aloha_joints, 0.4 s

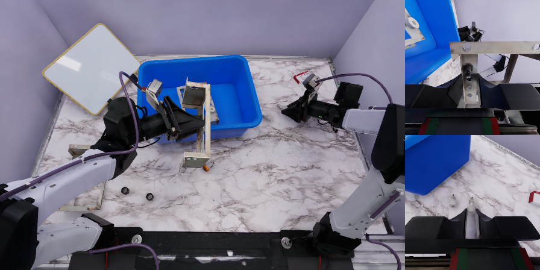R joints -14 113 59 11 -57 -37, 447 -281 41, 58 72 -38, 77 -64 -4, 22. L joints -24 76 33 37 40 -74, 276 43 208, 45 -89 -10, -14 -19 97, 37. Camera -24 32 715, 47 0 -89, 1 -100 1
[-0.414, 1.334, 0.568, 0.650, 0.692, -1.286, 0.41, -0.250, 1.978, 1.026, 0.191, -0.997, -0.644, 0.25]

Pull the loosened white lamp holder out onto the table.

[-0.420, 1.334, 0.570, 0.651, 0.692, -1.286, 0.00, -0.250, 2.033, 1.036, 0.250, -0.983, -0.646, 0.00]
